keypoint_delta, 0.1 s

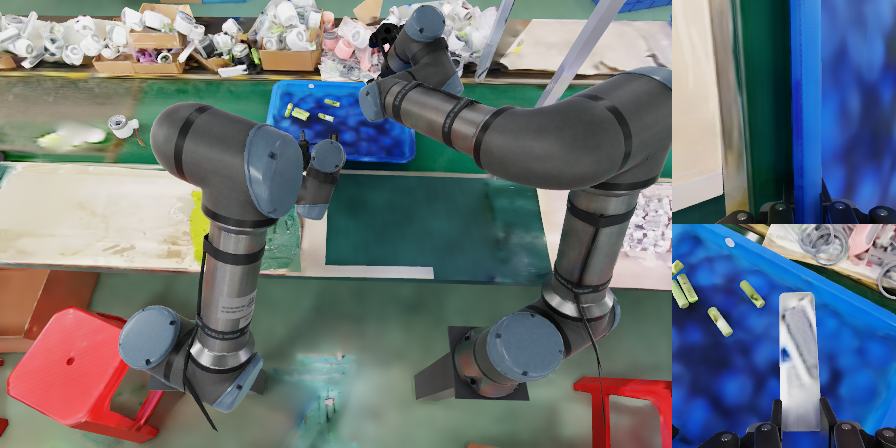R 117 772 839, -20 91 37, 88 0 48, 28. L -17 931 727, 4 79 61, 5 -61 79, 17. Camera 947, -1 88 47, 100 1 0

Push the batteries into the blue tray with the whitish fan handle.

R500500500524500513475500486 L500500501500510486502489514
